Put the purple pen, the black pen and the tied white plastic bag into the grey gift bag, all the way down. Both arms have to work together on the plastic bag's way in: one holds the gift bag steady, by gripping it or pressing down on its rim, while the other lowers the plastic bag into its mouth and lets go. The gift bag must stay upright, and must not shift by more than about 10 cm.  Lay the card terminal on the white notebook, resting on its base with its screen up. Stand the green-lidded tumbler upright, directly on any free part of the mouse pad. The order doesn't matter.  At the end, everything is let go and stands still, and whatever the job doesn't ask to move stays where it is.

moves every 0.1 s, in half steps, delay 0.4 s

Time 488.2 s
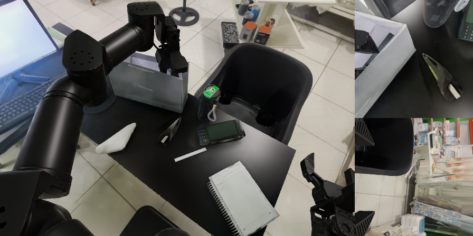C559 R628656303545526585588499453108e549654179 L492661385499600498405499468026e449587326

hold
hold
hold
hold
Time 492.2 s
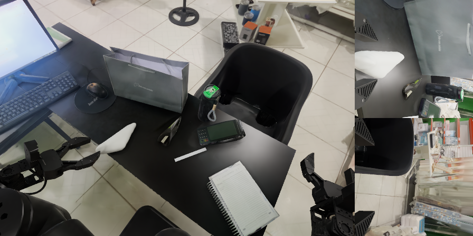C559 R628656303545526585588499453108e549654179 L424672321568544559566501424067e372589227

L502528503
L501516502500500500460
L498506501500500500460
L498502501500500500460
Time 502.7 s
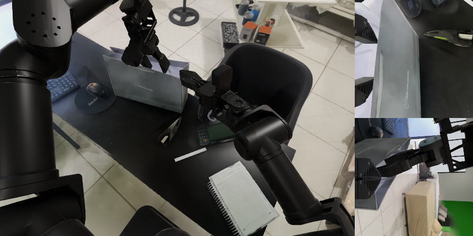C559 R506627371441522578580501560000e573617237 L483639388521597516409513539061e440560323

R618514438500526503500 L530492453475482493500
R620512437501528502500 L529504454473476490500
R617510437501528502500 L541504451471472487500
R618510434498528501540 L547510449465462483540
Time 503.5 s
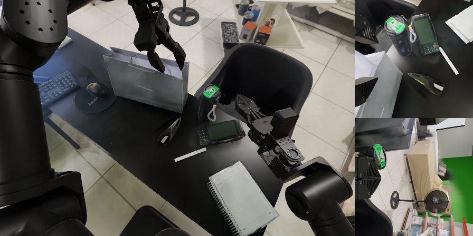C559 R559636346476523594597503524007e595625201 L501623369538592495408538505070e436552319

R619504433499532498540 L547518466469442478500
R617506432499532498540 L540520471473442480500
R617508432497532500533 L539520472473442480500e447504482
R611508434497532500520e498492447 L537520476473440480500e452512485
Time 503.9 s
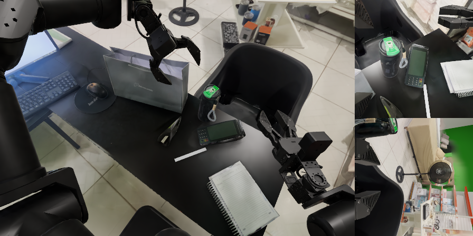C559 R582639335497525597600503503055e598625187 L512626363555583492421549463107e426550316

R608504438499530498509e496496454 L538518475476440480500
R588506448500524500500 L534520475479442481500
R577504456500520500500 L530524476478440484500
R553504471500514500500 L527526480478440484500
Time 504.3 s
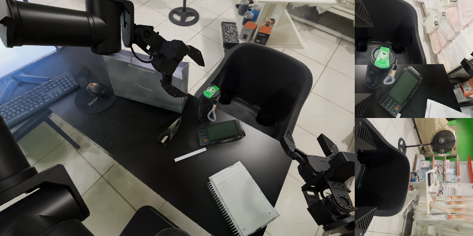C559 R607642320520528594598501479102e600621174 L521630360569573505455548425108e416548312

R540498481500510500500 L528526477481442484500e503532518
R519494491503506500500 L521530477479440485500e510540525
R506490498 L524528475481440484500
R498492501 L521530477484438485500
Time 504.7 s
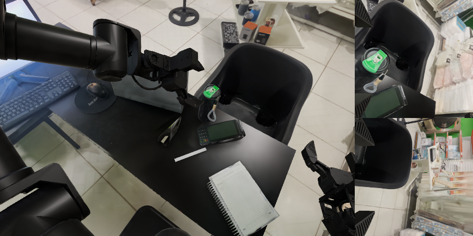C559 R626645309536530588592500462108e600620167 L529633359570564532509537407108e413551312

R498490504 L517536473482438486500
R498490504 L514538472482438486500
R498490504 L513538473483438487500
R498490504 L507540472483442487500
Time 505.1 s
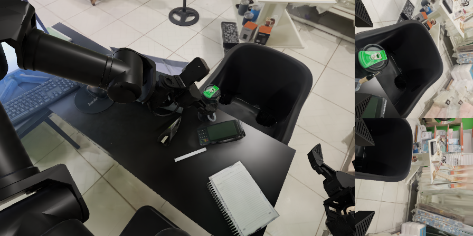C559 R628646308539530587591499459108e600619165 L531637358558561553550524417108e418556316

R500494503 L504538472485444489500e591556520
R498494501 L501536477487452492500
L503532483491460491500
L499528496495472496500
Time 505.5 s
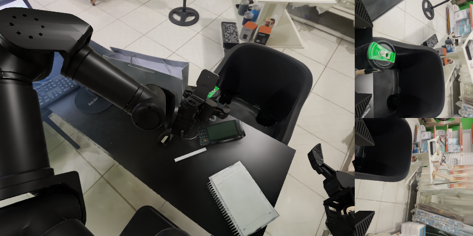C559 R628646308539529587591500459108e600619165 L533643355535562570586509449108e434563323

L498528501496482498500e548500495
L498514504497490500500e531490495
hold
hold
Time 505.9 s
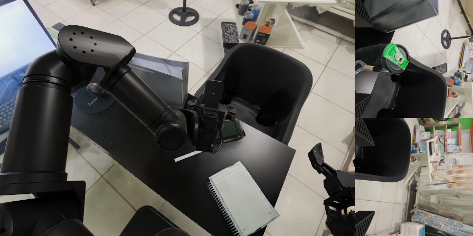C559 R628645308539529588591500459108e600619166 L533650352513566574598501481108e450571325

hold
hold
hold
hold
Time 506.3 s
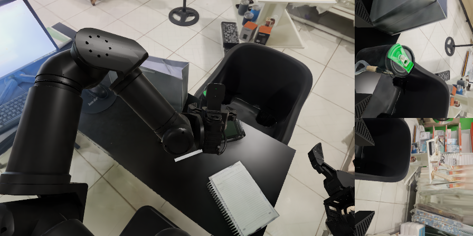C559 R628645308539529588591500459108e600619166 L533652352510567573599501486108e455572325

L501514519
L504530536
L503542548
L503544548e514512499
L501542546e516512498
L503540545
L501536536
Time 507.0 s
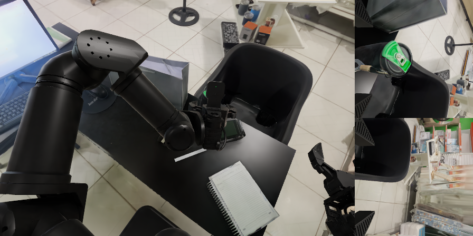C559 R628645308539529588591500459108e600619166 L534655357511567573599500485108e455573325

L500530524
L501516512500500500460
L500506503500500500460
L499502498500500500460
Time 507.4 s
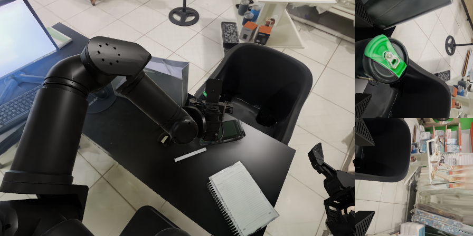C559 R628645308539529588591500459108e600619166 L535663366511567573599500486108e457576325

L499502498500500500460
L499502498500500500460
L499502498500500500460
L499502498500500500460
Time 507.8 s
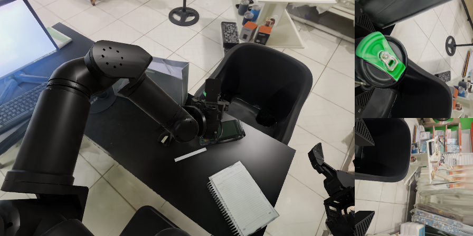C559 R628645308539529588591500459108e600619166 L535666369510567573599500486071e458578325

L500502497500500500460
hold
hold
hold
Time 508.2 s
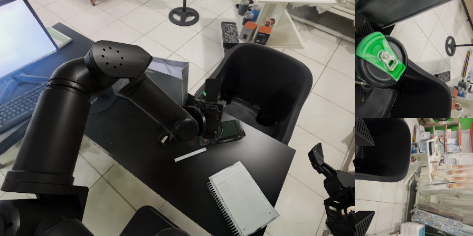C559 R628645308539529588591500459108e600619166 L535666369510567573599500486065e458578325

hold
L500474500
L500444500
L500410503
L501392502
L460418472502504496490
